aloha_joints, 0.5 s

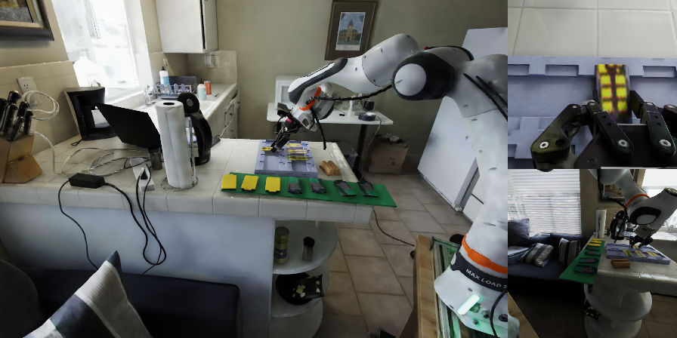R joints -14 34 -10 -91 50 136 94, 743 -223 34, 50 29 -82, 50 -87 0, 48. Camera 225 698 460, 50 -74 -45, -83 -56 1
[-0.251, 0.594, -0.176, -1.590, 0.879, 2.370, 1.640, 0.55]

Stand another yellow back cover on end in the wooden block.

[-0.235, 0.441, -0.234, -1.671, 0.783, 2.260, 1.678, 0.09]
